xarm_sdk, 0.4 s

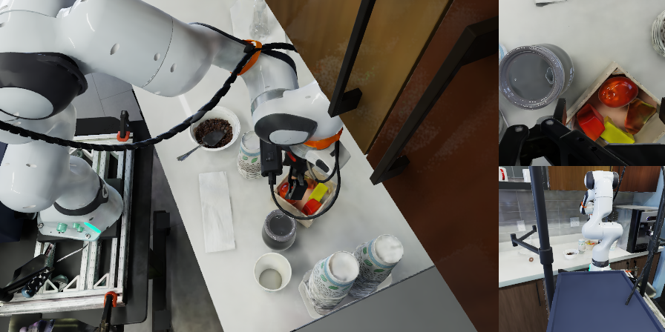R 516 -22 165, -18 -6 -98, 4 100 -7, 88. Camera 396 -418 1049, 3 45 -89, 100 -7 0
arm.set_servo_cartesian([516.4, -22.1, 165.3, -175.9, -10.0, 176.8])
arm.set_gripper_position(850)

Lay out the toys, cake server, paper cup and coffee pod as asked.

arm.set_servo_cartesian([568.5, -19.3, 155.8, -179.9, -8.3, 179.8])
